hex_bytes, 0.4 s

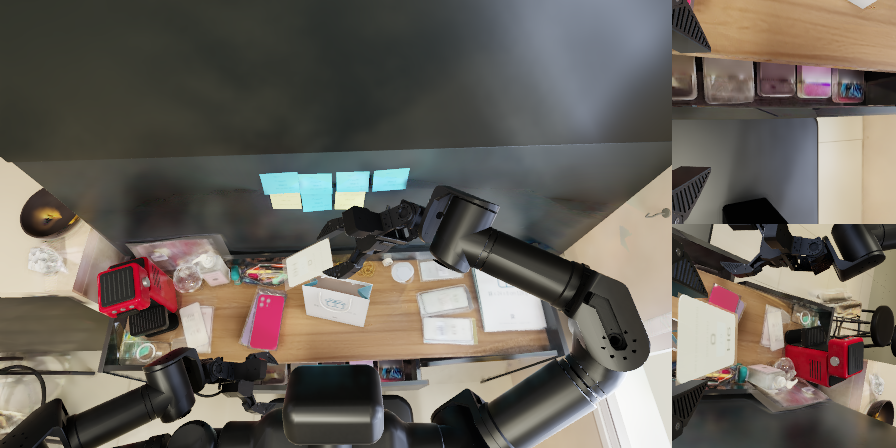R -40 836 348, -70 71 -4, -17 -11 98, 73. L -188 1186 110, 50 87 1, 1 0 -100, 97. Camera 1255, -2 89 46, 100 2 0

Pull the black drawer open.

91776C877A485E01A16B68008008008008008001AC
